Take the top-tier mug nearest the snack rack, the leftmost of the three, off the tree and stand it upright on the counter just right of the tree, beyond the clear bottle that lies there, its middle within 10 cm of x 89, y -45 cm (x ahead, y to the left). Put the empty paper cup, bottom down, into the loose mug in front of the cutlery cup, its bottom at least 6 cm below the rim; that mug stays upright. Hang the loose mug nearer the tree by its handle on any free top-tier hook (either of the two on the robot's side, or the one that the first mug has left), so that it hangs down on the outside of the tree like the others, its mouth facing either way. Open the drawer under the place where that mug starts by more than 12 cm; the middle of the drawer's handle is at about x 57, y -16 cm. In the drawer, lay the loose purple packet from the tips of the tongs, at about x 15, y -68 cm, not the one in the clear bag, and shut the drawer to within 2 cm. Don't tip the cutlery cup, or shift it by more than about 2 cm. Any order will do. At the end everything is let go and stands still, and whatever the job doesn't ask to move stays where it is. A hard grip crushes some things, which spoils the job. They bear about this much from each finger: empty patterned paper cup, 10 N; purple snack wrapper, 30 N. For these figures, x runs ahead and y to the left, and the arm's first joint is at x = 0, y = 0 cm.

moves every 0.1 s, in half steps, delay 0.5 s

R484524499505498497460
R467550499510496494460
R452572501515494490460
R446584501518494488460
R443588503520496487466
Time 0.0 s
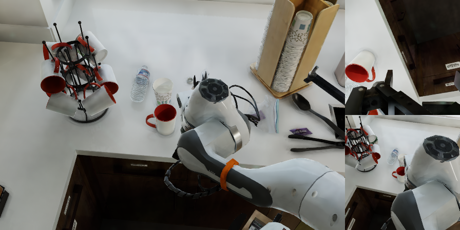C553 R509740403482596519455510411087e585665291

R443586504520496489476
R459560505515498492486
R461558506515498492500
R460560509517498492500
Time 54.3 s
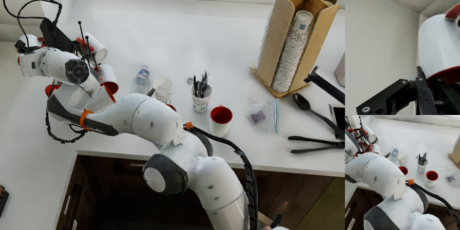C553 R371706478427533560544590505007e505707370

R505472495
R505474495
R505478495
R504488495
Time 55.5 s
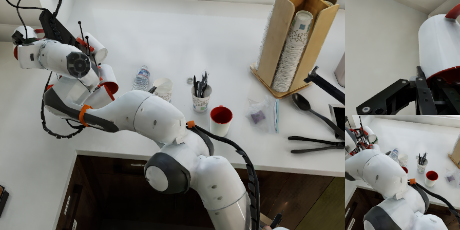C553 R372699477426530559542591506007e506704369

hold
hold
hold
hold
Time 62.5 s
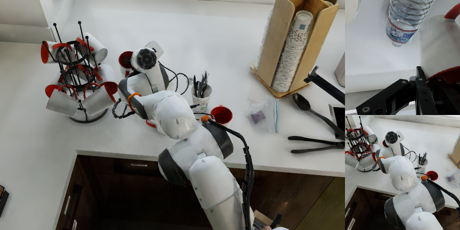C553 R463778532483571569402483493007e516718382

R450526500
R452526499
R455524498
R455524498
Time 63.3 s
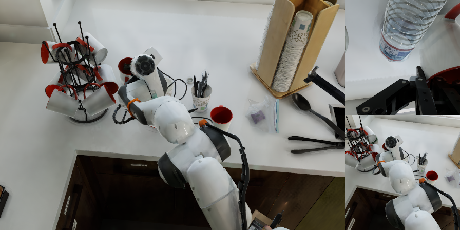C553 R462787532484572568402484493007e516724383

R457514498
R457512498
R457510498
R457508496
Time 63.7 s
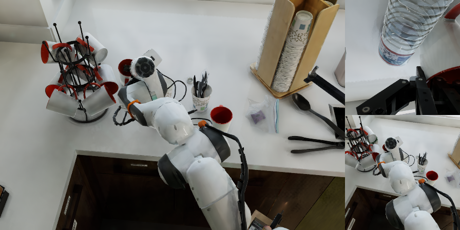C553 R461789532484572568402484494007e516726383

R457508496
R459504497
R464502496
R474502497
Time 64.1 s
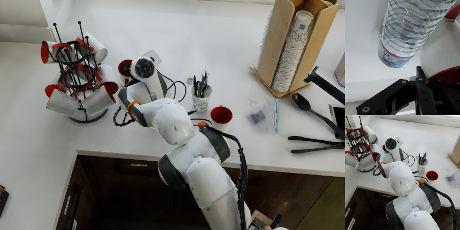C553 R461790532484571568402484493007e516727383

R483502495
R490502497
R497502497
hold
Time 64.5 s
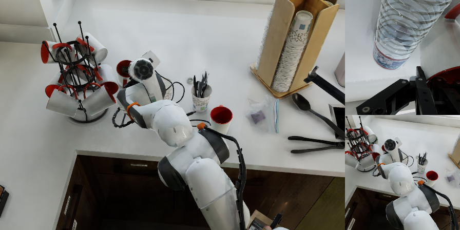C553 R458790532482570569402482492007e515729383

R503502497
R503502497
R503502497
R503502497
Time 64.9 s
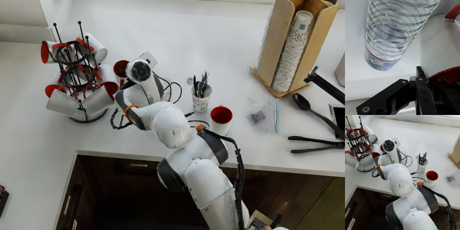C553 R456790532481569570402482491007e515731383

R503502497
R502502499
R502502499
R502502499
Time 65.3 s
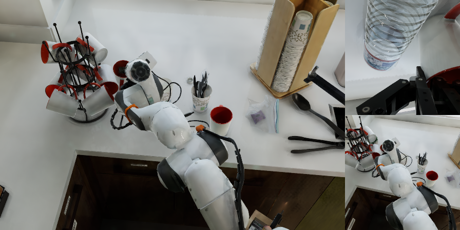C553 R455790532482570569402483491007e515732383

R502502499
R502502499
R502502499
R502502499
R502502499
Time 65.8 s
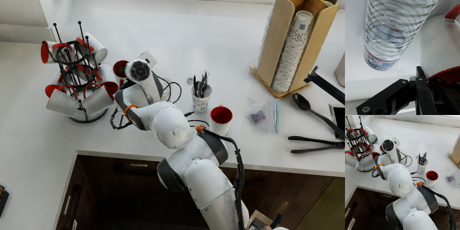C553 R455790532482570569402483491007e515732383

R502502499499500498519
R502502499499500498519
R499500498498500499518
R490490499501500502509
R486486498
R482484497
R486470492
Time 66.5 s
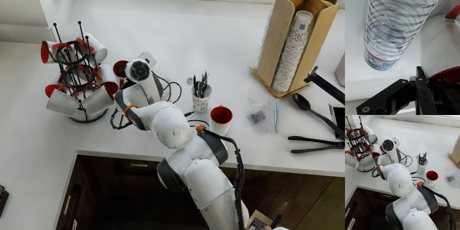C553 R456791532483571568402484492016e515732383

R491456487
R498440479
R504430472
R510424463501506504500
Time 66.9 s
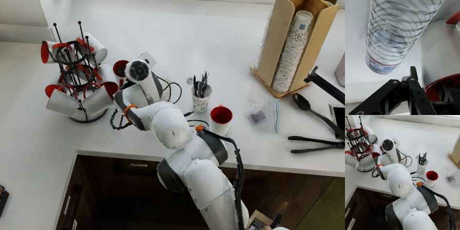C553 R455792531483572568402484492026e514731383

R517424455498508506500
R525428443493514509500
R531430434491518510500
R539432422484526512500
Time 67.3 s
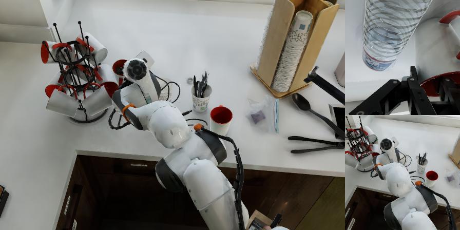C553 R454787529483572568402485492026e513726381

R544436411480532513500
R533452422482526512500
R534454418482526513500
R536456417479530515500
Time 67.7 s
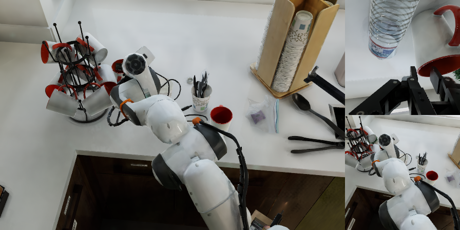C553 R457778525486573567401484498026e512713377

R528462429482524513500
R528458423481526515500
R530456417479530517500
R520464429483524516500
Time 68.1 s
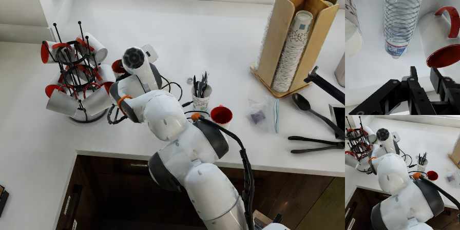C553 R463771516493578562403481514026e511699370

R522464423481526517500
R525468418478530519500
R515474433483524516500
R516476428482526518500
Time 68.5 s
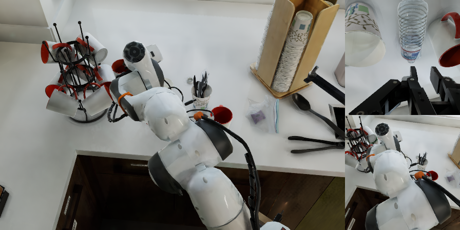C553 R470767506500584554407480531026e512690364

R518482422480530519500
R510484436485522517500
R511488430484524518500
R514494423482528520500
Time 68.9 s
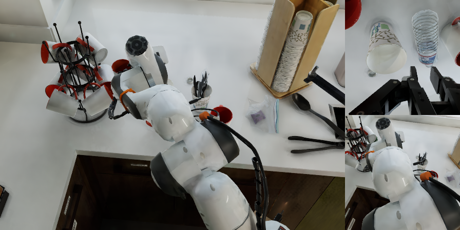C553 R477764497504590544414480547026e514683359

R506494435484524518500
R507498431484526520500
R510502428482528520500
R505502439486524519500
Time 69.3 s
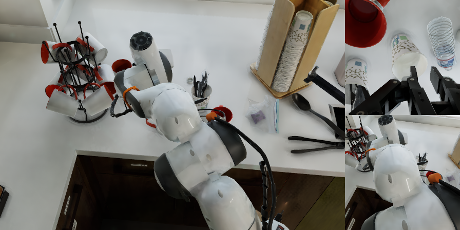C553 R484764487507594534424483563026e517678354

R505502437486524519500
R503504438486524519500
R502502440486524519500
R492496456493516519500
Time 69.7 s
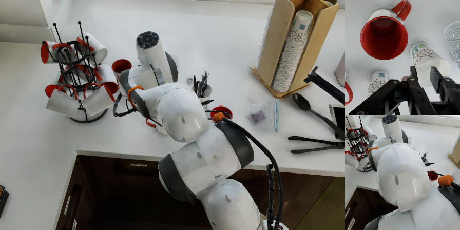C553 R489765478507597524434486574026e520674351

R488492463495514517500
R484492468495512517500
R483492470496512515500
R484490477496512515500
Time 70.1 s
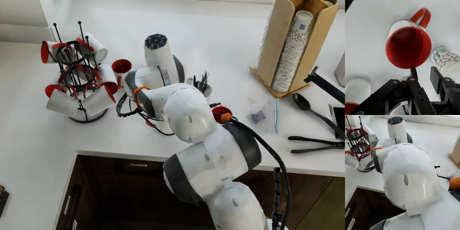C553 R494769469507599514445492583026e523671349

R481488480498510514500
R480488484498508514500
R479486486500508515500
R479486486500508515500
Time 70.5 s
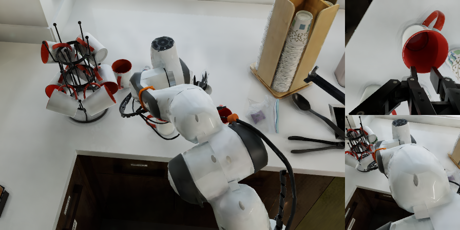C553 R497771464505599509452494587026e525669347

R479486488500506515500
R475484493501504513500
R471482498502502513500
R468480503503502511500
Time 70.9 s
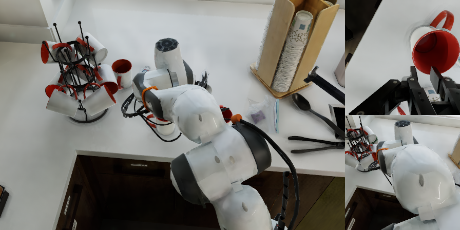C553 R499772461504600506456496590026e526668347

R467480505505500512500
R467480505505500512500
R469480506505500512500
R473482507506500510500
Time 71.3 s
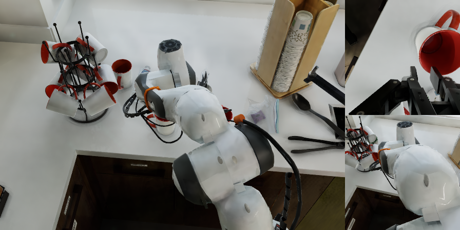C553 R500772459503600504459498591026e527668346

R483488508505498505500
R491494510
R497500510
R500504508
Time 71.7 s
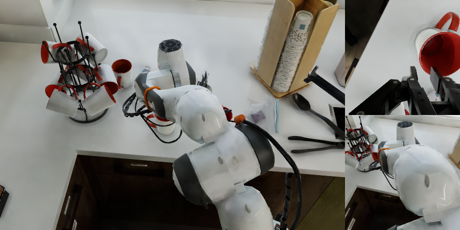C553 R498771458501600504459497591026e527667346

R500506506
R501506504
R501506502
R501506502
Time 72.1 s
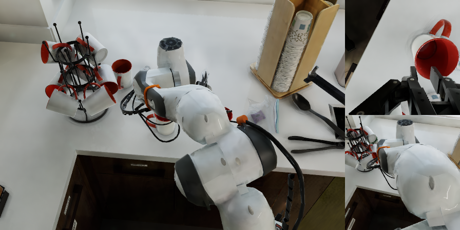C553 R496769458498600505460495591026e528667345

R501506502
R499506502
R499504502
hold
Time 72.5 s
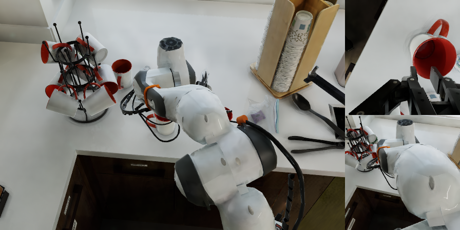C553 R496769459498600506459494591026e528667345

hold
hold
hold
hold
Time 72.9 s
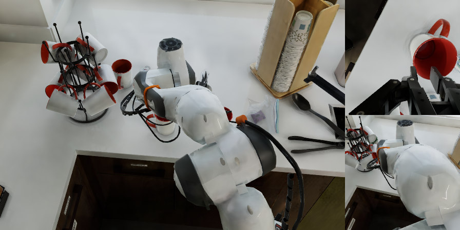C553 R496770459498600506459494591026e528667345

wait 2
R502526501500502500500
R504554501500504500500
R506576500
R509590498500504500500
R506584500
R506572500
R504554499
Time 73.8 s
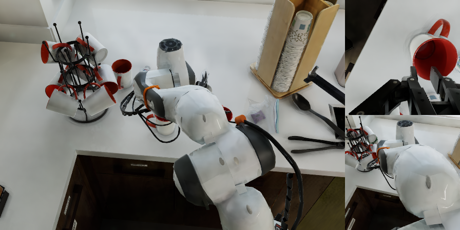C553 R496772459498600506460494591026e527668346

R502542499
R502530499
R502522499
R503516497
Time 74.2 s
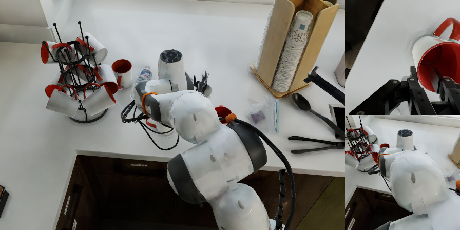C553 R496784459498600506461494592026e523671348

R503512497
R503508497
R503506497
R503504497500500500474
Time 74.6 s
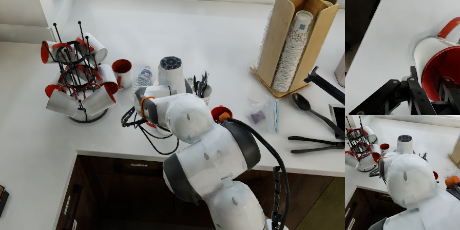C553 R497790459498600506461494592026e522673350

R501504496500500500474
R501502496500500500476
R501500496500500500487
R503500497498500499495
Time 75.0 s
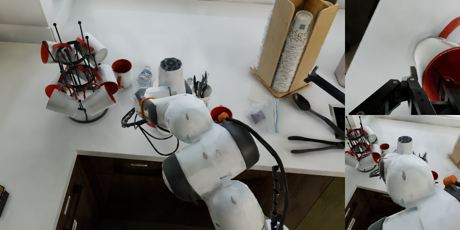C553 R497791460498600506461494592026e521673351

R503498497498500499495
R503486497498500499495
R503472497
R503442497
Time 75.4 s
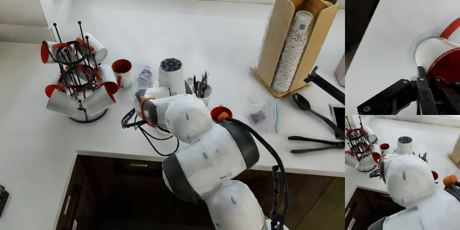C553 R497791459498600506461493592005e521673351

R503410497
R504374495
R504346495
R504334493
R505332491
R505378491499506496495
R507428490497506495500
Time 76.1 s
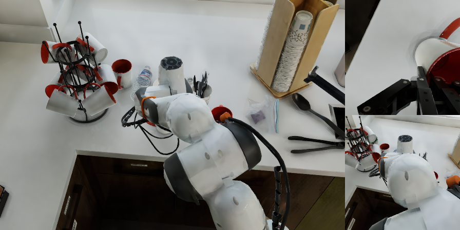C553 R496785460497600506460493591005e524671349

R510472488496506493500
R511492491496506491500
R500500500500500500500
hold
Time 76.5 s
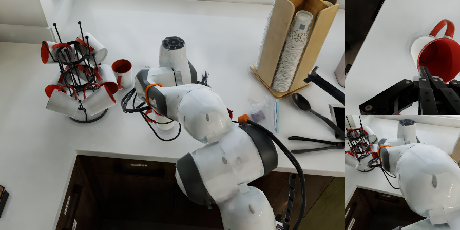C553 R496763460494600507459491591000e530666345

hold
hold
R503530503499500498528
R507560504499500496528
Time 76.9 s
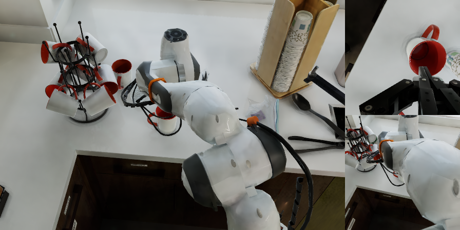C553 R496760460493600507460491591000e532665343

R510586507499500496525
R511600512500500494516
R511602513499498496506
R510598515501498496500
R506586514
R502576513
